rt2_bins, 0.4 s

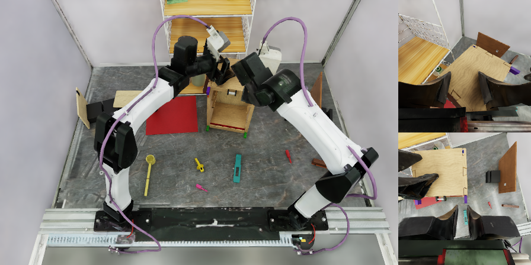R 322 -141 302, 74 -15 -65, -23 -97 -5, 23. L 456 -68 288, 48 -85 -21, -88 -48 -3, 69. Camera -189 12 955, 50 2 -87, 0 -100 -3

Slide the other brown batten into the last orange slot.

0 128 128 128 128 127 128 185 128 128 128 128 128 128 40
